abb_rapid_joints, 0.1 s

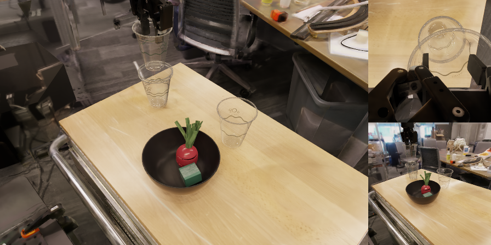R joints 12 9 5 -100 -1 109 18, 581 178 218, -1 0 -100, 0 100 0, 54. Camera 211 -345 542, 48 53 -70, 74 -67 0
MoveAbsJ [12.0,9.3,5.3,-99.6,-0.9,108.7,18.1], vmax, fine, tool0;
g_MoveTo 53.8;

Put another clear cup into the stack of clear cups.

MoveAbsJ [12.1,10.1,5.2,-98.7,-0.9,108.4,18.0], vmax, fine, tool0;
g_MoveTo 54.3;
